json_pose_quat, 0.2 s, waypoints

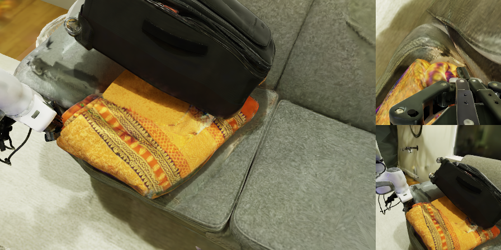R 529 205 101, 25 -2 -97, 78 60 19, 0. Camera 319 -344 840, 46 25 -85, 47 -88 0
{"arm": {"position": [0.529, 0.205, 0.101], "rotation": [0.115, 0.443, 0.888, 0.049], "gripper": 0.000}}

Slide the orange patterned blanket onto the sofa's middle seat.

{"arm": {"position": [0.524, 0.176, 0.098], "rotation": [0.120, 0.460, 0.880, 0.015]}}
